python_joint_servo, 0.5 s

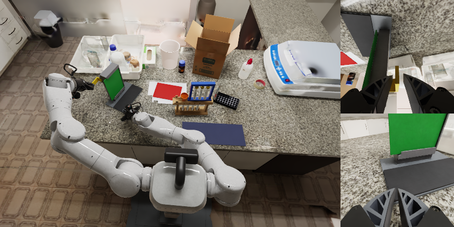R joints -28 -112 7 -48 68 20 -21, 495 381 39, 58 69 -43, 76 -64 0, 5. L joints -54 -33 82 -49 83 -25 53, 547 564 226, 68 -20 -71, 28 96 0, 28. Camera -166 30 1079, 54 3 -84, 8 -100 1
right.servo_j([-0.491, -1.949, 0.122, -0.830, 1.178, 0.354, -0.367])
right.gripper.move(0.005)
left.servo_j([-0.937, -0.572, 1.429, -0.847, 1.454, -0.438, 0.929])
left.gripper.move(0.028)

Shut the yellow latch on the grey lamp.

right.servo_j([-0.486, -2.048, 0.107, -0.626, 1.162, 0.297, -0.274])
right.gripper.move(0.003)
left.servo_j([-0.924, -0.576, 1.423, -0.841, 1.453, -0.432, 0.933])
left.gripper.move(0.000)
